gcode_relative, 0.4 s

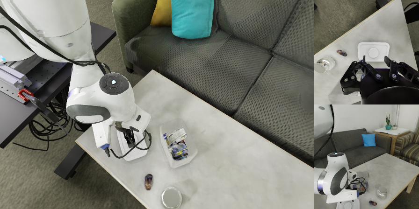R 428 -24 105, -2 -2 -100, -75 67 1, 72. Camera 665 -222 814, -25 46 -85, 88 48 0

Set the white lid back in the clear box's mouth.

G91 G1 X-0.1 Y-0.2 Z-0.9 A0.1 B0.0 C0.4 S72.2
